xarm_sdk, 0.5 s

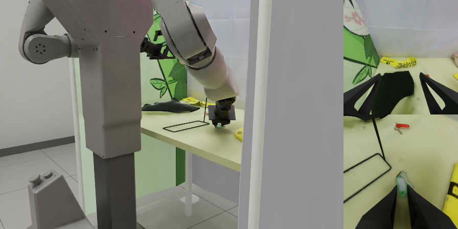R 395 -167 16, 42 57 -70, 80 -61 -1, 23. L 442 242 273, 92 -2 -39, 0 -100 4, 89. Camera -518 -1061 338, 59 78 -22, 80 -60 -1
right.set_servo_cartesian([394.9, -167.2, 15.6, -179.0, -45.4, 52.0])
right.set_gripper_position(213)
left.set_servo_cartesian([441.6, 241.6, 273.1, 174.2, -67.1, 5.3])
left.set_gripper_position(844)

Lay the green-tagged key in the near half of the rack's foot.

right.set_servo_cartesian([399.3, -172.3, 15.6, -180.6, -45.3, 52.5])
right.set_gripper_position(129)
left.set_servo_cartesian([440.8, 243.5, 274.1, 174.2, -67.1, 5.3])
